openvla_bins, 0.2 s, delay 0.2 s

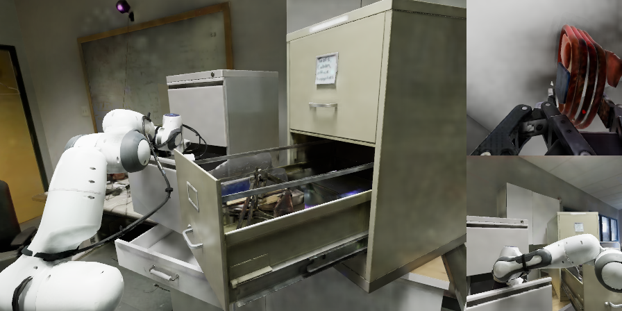R -276 124 1280, -4 87 49, -95 12 -29, 48. Camera 589, -5 -97 -24

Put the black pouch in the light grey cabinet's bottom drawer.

128 128 128 128 128 128 159
